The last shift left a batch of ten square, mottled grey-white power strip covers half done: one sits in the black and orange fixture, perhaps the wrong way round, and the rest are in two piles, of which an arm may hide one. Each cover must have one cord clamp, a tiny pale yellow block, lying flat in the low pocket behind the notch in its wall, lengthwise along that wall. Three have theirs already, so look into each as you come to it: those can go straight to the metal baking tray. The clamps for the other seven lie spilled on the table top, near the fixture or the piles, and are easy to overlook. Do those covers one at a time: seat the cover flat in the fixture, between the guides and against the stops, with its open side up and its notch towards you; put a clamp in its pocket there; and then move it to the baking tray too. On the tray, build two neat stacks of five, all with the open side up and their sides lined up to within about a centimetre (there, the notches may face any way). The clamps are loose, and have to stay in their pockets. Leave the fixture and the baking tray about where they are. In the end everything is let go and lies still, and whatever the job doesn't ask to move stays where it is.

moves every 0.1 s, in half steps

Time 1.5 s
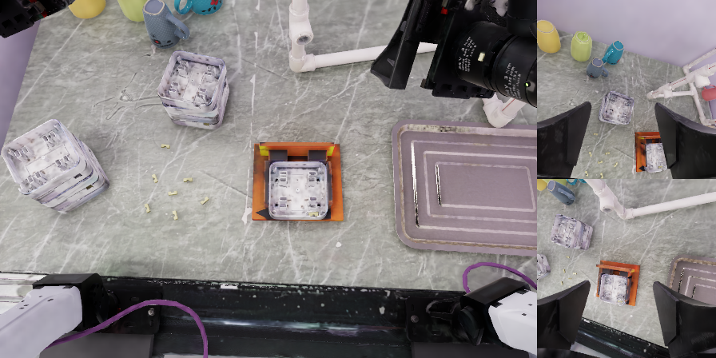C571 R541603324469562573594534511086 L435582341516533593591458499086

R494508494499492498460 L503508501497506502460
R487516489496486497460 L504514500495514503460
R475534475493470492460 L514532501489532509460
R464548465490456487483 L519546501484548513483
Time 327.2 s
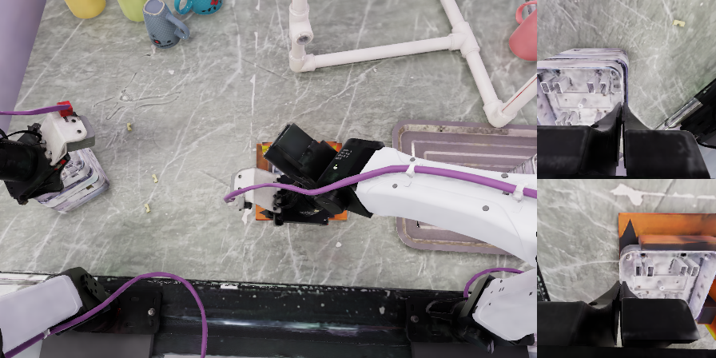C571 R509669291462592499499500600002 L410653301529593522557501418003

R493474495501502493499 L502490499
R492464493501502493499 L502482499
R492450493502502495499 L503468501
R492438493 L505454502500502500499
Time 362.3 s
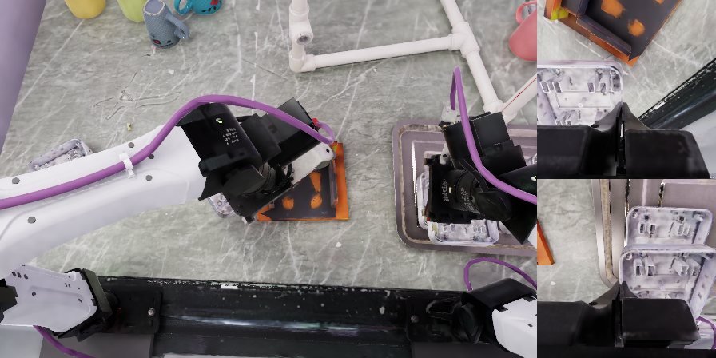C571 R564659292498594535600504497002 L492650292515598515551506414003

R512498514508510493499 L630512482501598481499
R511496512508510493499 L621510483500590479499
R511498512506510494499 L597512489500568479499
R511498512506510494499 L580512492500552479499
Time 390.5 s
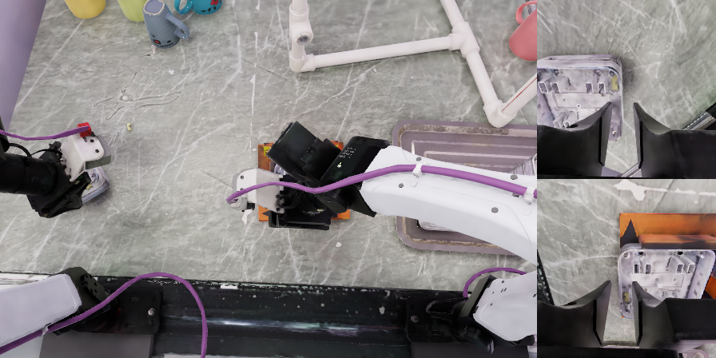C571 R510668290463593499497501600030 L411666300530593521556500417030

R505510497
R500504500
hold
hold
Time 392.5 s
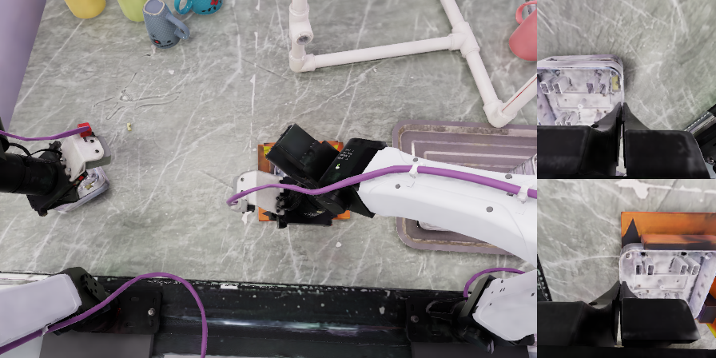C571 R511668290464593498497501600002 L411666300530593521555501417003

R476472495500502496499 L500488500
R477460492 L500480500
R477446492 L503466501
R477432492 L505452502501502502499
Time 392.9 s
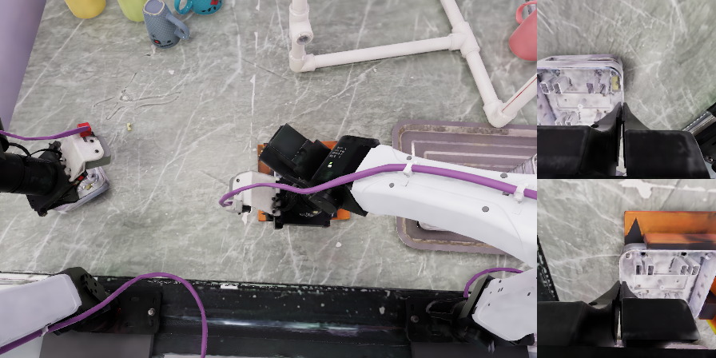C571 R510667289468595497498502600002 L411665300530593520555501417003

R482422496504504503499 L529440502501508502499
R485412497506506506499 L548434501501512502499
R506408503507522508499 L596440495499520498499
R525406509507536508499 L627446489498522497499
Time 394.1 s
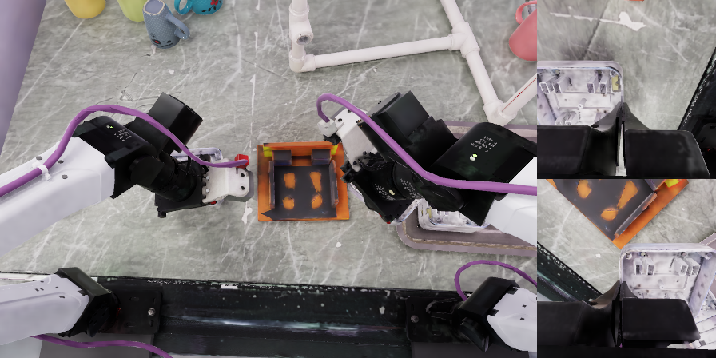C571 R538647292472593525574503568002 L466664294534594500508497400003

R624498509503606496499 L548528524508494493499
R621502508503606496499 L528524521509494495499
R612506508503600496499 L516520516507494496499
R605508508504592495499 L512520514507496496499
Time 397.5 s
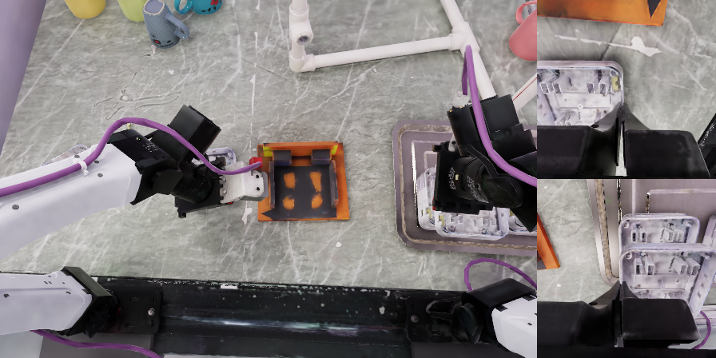C571 R566653295503593537600500491002 L471671297536593505511501401003

R498510538
R498512538
R498514529504496503499
R497514523505494502499
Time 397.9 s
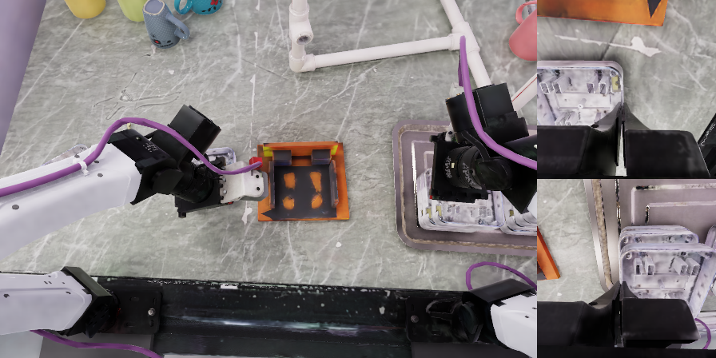C571 R566655300503593536600500491002 L471671297536593505511501401003

R496514514505494502499
R497518506
R499520498
R501524493
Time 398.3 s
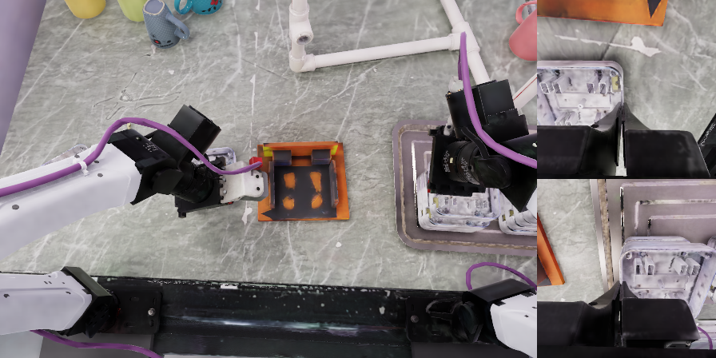C571 R565654303502591540600502492002 L471671297536593505511501401003

R502526487495498498499
R503526485493498499499
R504526482493498499499
R504524482493498499499
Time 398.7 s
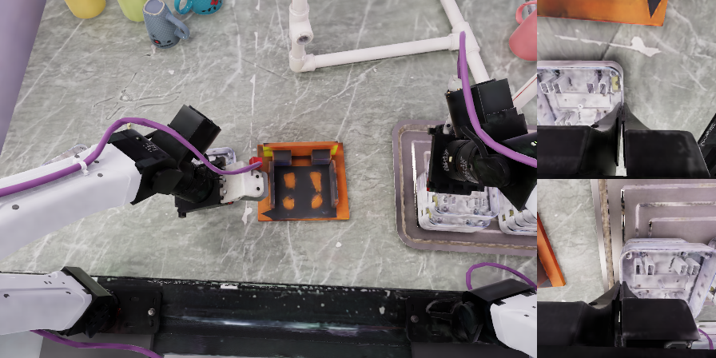C571 R565655303502591541600502492002 L471671297536593505511501401003

R504524482493498499499
R502520483493498499499
R501512490
R500506496
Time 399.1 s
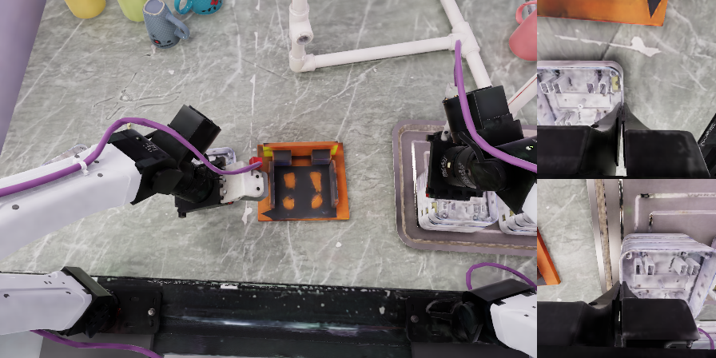C571 R565657301502592538600501492002 L471671297536593505511501401003

hold
hold
hold
hold
R500500500500500500529 L499500498500500500529
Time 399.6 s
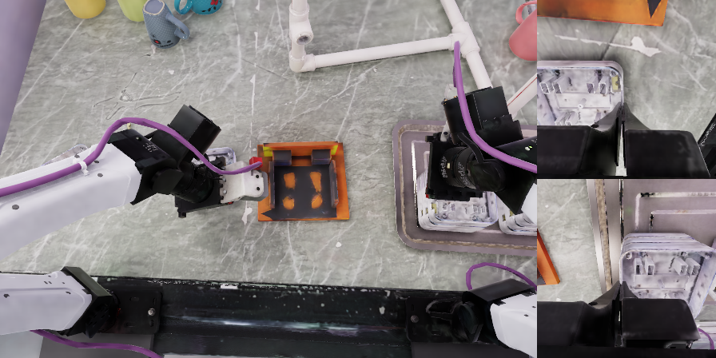C571 R565658301502593538600501493004 L471671297536593505511501401004

R500500500500500500529 L499500498500500500529
R500500500500500500524 L499500498499500498524
hold
hold
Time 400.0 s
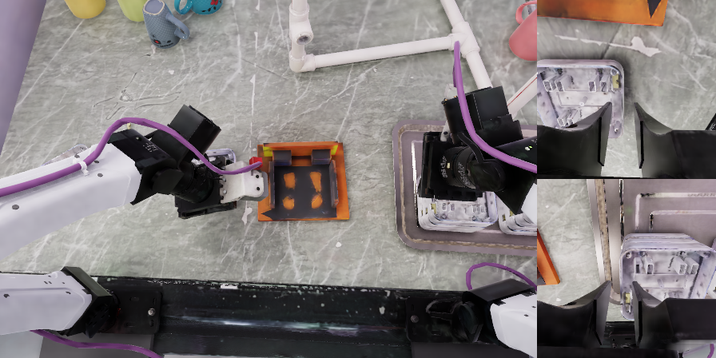C571 R565657301501593538600501493030 L471671297536593505511501401031

hold
hold
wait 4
L499496498
L497490499500498500500
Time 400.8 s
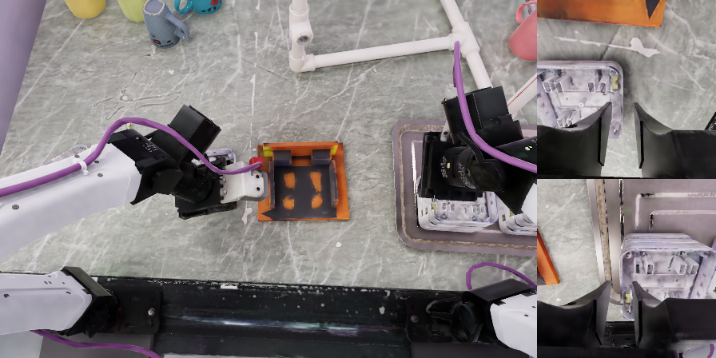C571 R565657301501593538600501493030 L471671297537593505511501401031

R502494499 L497476499
R502490499 L498462501
R502476499 L496442505500496500500
R499462498 L495432507500492500500
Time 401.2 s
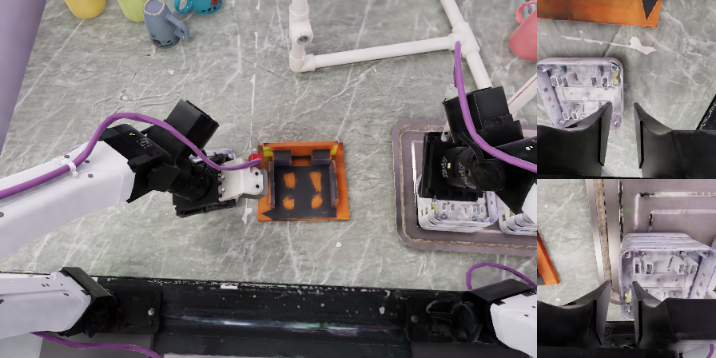C571 R566658301502593537600501492030 L471666297537593505511501401031

R492442498500496500500 L477438508498478501500
R484422504503492501500 L459448509497462502500
R454418503504478500500 L433470515495438503500
R426422495503464501500 L417482523495420503500
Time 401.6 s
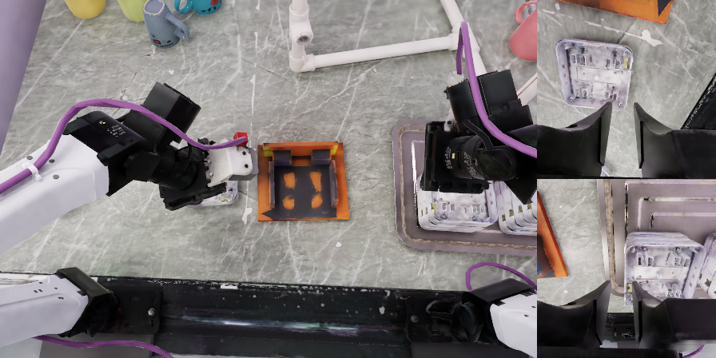C571 R562649302500592538600501498030 L467658300538592511527501404031

R383442487500442500500 L406492532496404505500
R360460487499430498500 L397504530496396505500
R336482486499416498500 L394512527494392506500
R324494488500410500500 L395514529496390505500
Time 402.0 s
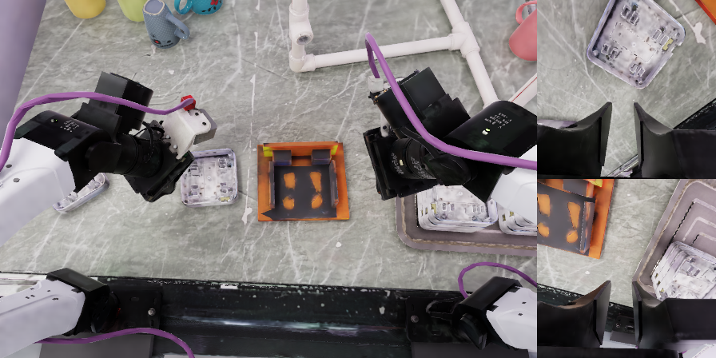C571 R541646299488594533594500535030 L452657305528593525568499427031

R315502498504408503500 L397510537497388504500
R306504505507406508500 L397508541500388504500
R301508508509404511500 L397508541502388503500
R297508506508404514500 L395508542504388503500
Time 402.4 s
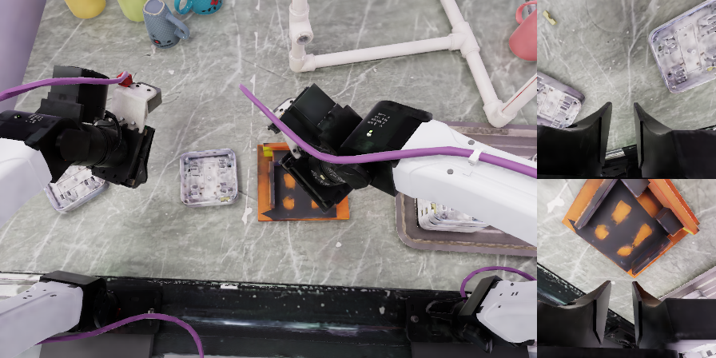C571 R515652297477595522567500574030 L437658310513593534596498471031

R293508503508402514500 L395508542502388503500
R291508500508398514500 L394510543503386505500
R301510496505402513500 L397508546503390505500
R315514493504404511500 L399504549507394508500
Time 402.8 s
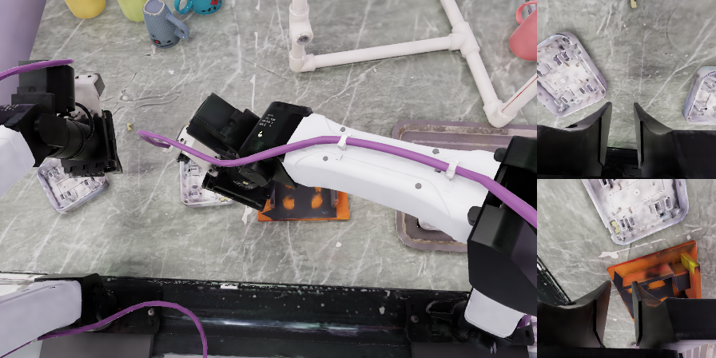C571 R485658298466594509527500596030 L423660313495595532598498521031

R354514490503420510500 L413506549508410507500
R390516483501432506500 L425510542509424509500
R440510479499454503500 L447514532508448510500
R464502481497470504500 L460512527508464510500
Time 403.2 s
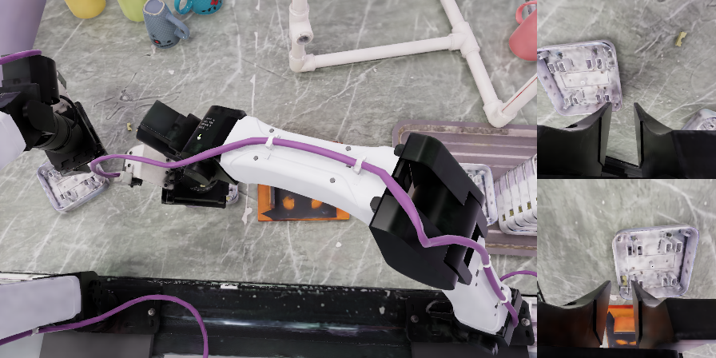C571 R469664299463593500497499600030 L415663316485595528586498551031

R481492483497482502500 L470506524508478510500
R485484485497488504500 L474502519508484510500
R486482487497492504500 L474500515505486509500
R486482487497494504500 L476500511503488510500
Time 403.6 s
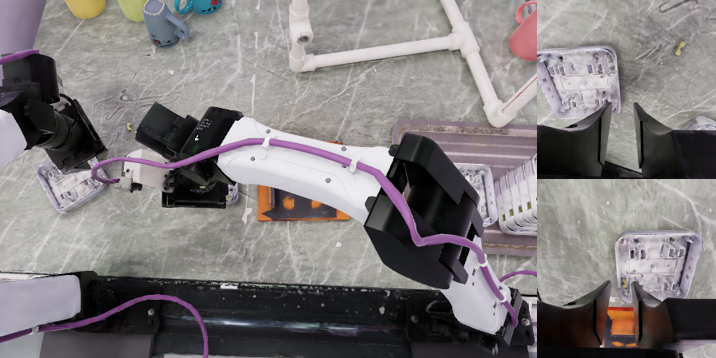C571 R469664298464593498493499600030 L415663318484594530584497554031

R486482487497496504500 L476500511503488510500
R486482487497496504500 L476500511503490510500
R487484489497496504500 L480500509502490508500
R491490491 L486500508503494505500
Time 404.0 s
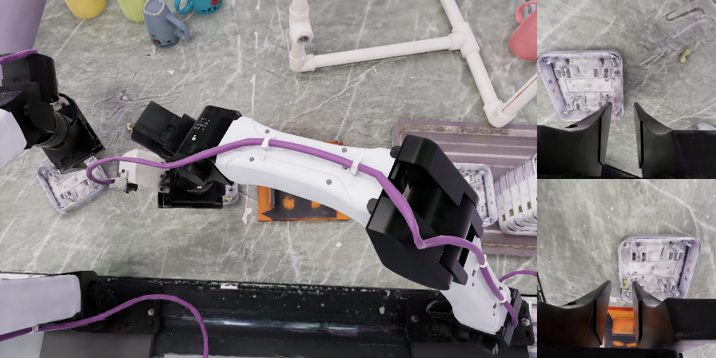C571 R467663297462592497492500600030 L412664318480594529582500557031

R496496493 L492498507
L496496505
hold
hold
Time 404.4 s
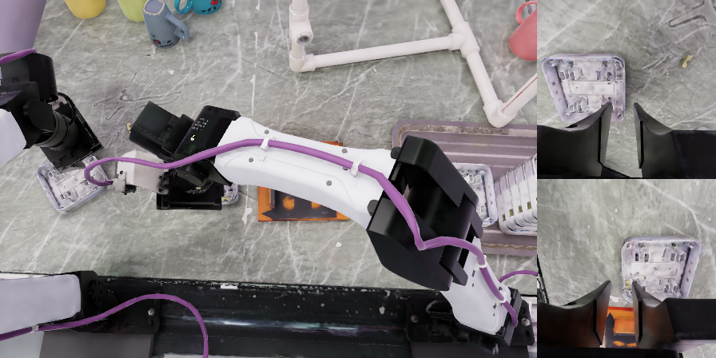C571 R467662297462592496491500600030 L411664319479593530581500558031

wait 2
R499504503 L503502501
R499508503 L503506501
R499516503 L503514501
R499524503 L502522499497502499500
R499532503 L503534496
R499542503500498500500 L504544491494502501500
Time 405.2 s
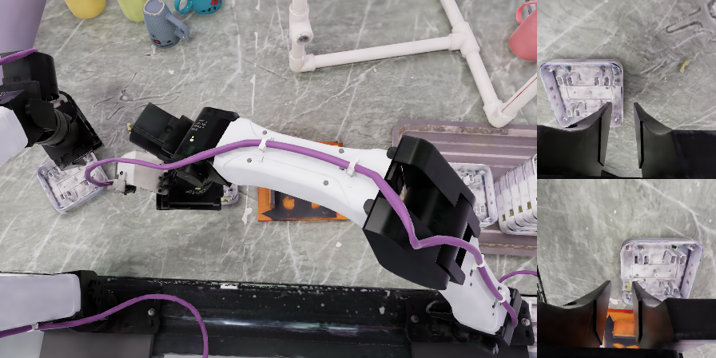C571 R466663297462592496491500600030 L411665321478593531581499558031

R501548502 L505546488
R504552500 L504546486
R507544501 L505538488
R507534501 L506530490
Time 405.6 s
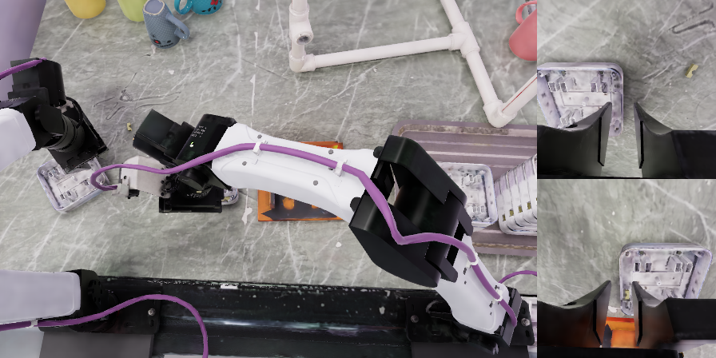C571 R466668297463593496490501600030 L411669321478593530581500558031

R504524500 L505524488
R505520502 L507520487
R507520501 L506518485
R509520500 L506518483495502498500
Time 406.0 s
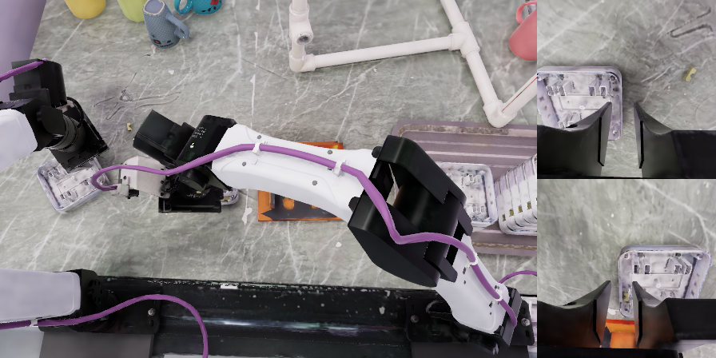C571 R466669297462592496490500600030 L411670321478592531581500558031

R509520500 L507518480495502498500
R511520499 L507518480493502499500
R509516500 L506514483493502499500
R505510502 L504506491
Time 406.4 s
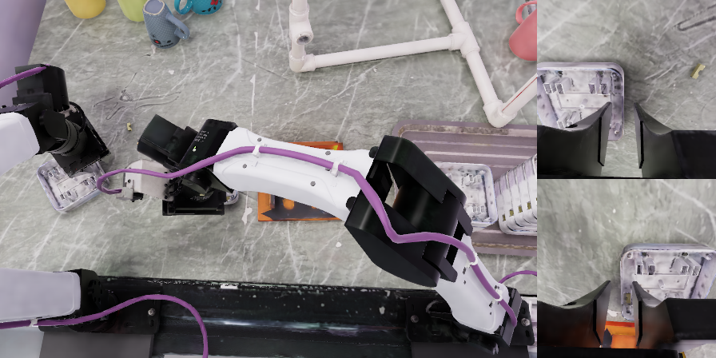C571 R467671297463593495490501599030 L411672320478593530581501558031

L502504495
L502502495
L502502495
L500502496
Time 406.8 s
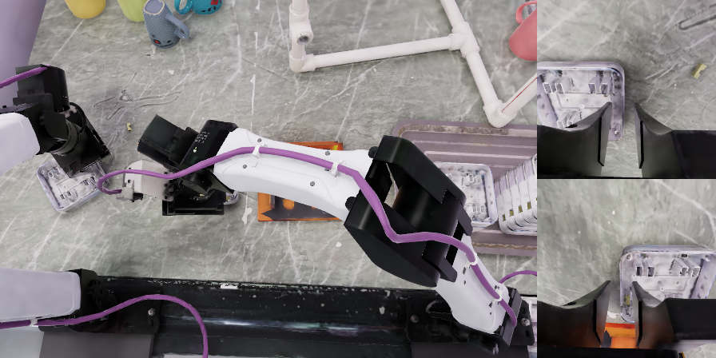C571 R466671297462593496490501599030 L411672319478593529581501558031

L500502496
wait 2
R503498501500502500470 L501500497500500500470
R504498503502502499470 L501500497500500500470
R502498503500502500482 L501500497500500500481
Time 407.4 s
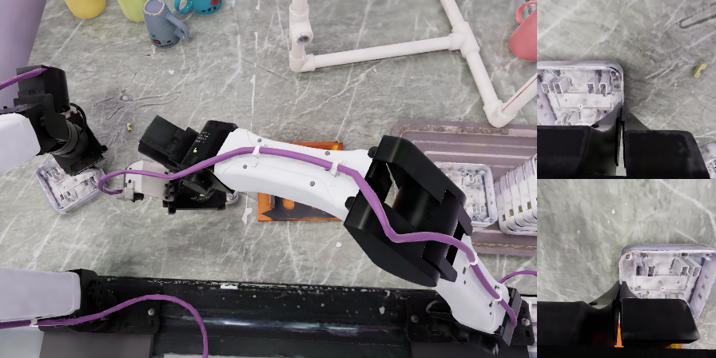C571 R467671297463593496490501599002 L411672319478593529581501558003

hold
R501494502 L501500497
R500492500 L502500499
R500484500
R500476500
R502458499 L502498499
R504440500 L502496499
R513402499500508500499 L501488497
R517368502501512502499 L501480497
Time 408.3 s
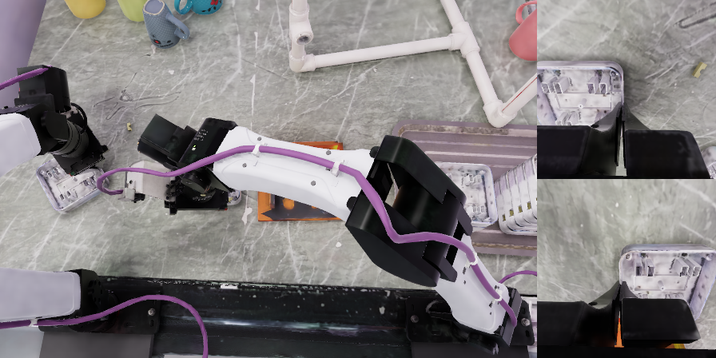C571 R469670296466594494490503599002 L411672319478593529581501558003

R534328504503522505499 L505466497499502498499
R550296507505534509499 L506450499500504500499
R586304507508552510499 L527438499502518499499
R617328508508568507499 L545428498506530499499
